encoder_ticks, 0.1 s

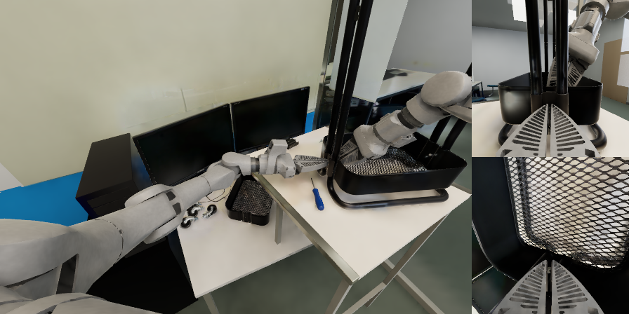R joints 21 -65 -72 -99 -170 10 -60, 645 -173 109, 34 44 -83, -86 -20 -46, 7. L joints 6 22 55 -51 -45 -14 -55, 641 -127 105, 22 -97 -7, -98 -22 -1, 3. Base. Head 13 36. Camera 45 35 548, 79 22 -58, 20 -98 -9
2287,1308,1230,920,118,2161,1368,7,2115,2300,2676,1465,1531,1887,1428,3,0,0,2048,2193,2461

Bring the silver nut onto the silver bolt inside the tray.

2374,1355,1141,994,159,2162,1334,2,2115,2300,2676,1465,1531,1887,1428,3,0,0,2048,2194,2461
